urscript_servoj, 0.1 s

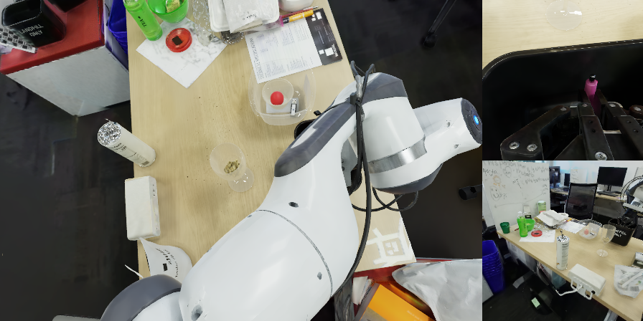R joints -31 63 -16 -62 43 97 31, 597 -342 118, 7 58 -81, 100 0 9, 11. Camera 386 -284 825, 29 17 -94, 3 -99 -17
servoj([-0.5371, 1.1011, -0.2788, -1.0810, 0.7576, 1.6849, 0.5369])
rq_move(222)

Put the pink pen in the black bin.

servoj([-0.5305, 1.0936, -0.2838, -1.0897, 0.7370, 1.7033, 0.5543])
rq_move(254)
